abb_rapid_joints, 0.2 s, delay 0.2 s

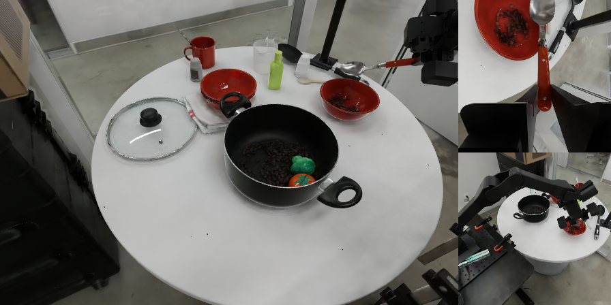R joints -34 146 120 -34 2 -81, 501 -343 188, 41 -31 -86, 62 -60 51, 13. Camera 289 348 519, 53 -37 -76, -57 -82 0
MoveAbsJ [-33.8,145.7,120.4,-34.2,1.7,-81.0], vmax, fine, tool0;
g_MoveTo 13.2;

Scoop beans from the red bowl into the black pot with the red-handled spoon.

MoveAbsJ [-30.7,146.1,116.9,-26.1,14.2,-93.2], vmax, fine, tool0;
g_MoveTo 0.0;
